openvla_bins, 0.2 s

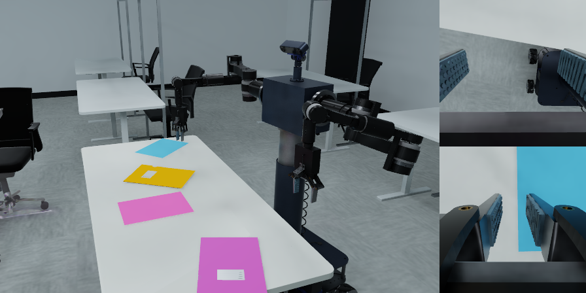R -251 -52 2442, 0 94 34, -87 -17 46, 26. L 322 194 1472, 1 94 33, -52 -28 81, 84. Base. Head 0 36. Camera 860, 0 -94 -34

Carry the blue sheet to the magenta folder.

123 146 142 128 123 126 78 128 128 128 128 128 128 255 128 128 128 128 128
